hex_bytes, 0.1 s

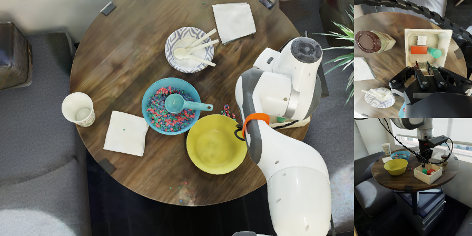R 281 1185 372, 0 100 0, 12 0 -99, 29. Camera 1255, 0 97 25, 100 0 0

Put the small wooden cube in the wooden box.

7FD801849800800800FFF
